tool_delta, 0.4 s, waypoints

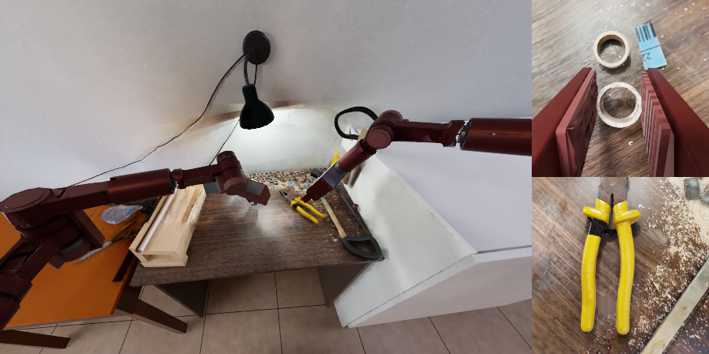R 159 489 437, -30 91 28, 68 0 73, 92. L -64 564 458, 14 94 31, 90 1 -44, 19. Base. Camera 605, -2 69 72, 100 2 0

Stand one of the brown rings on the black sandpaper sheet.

R500500500500500500500 L527348495500502499496 B500500499
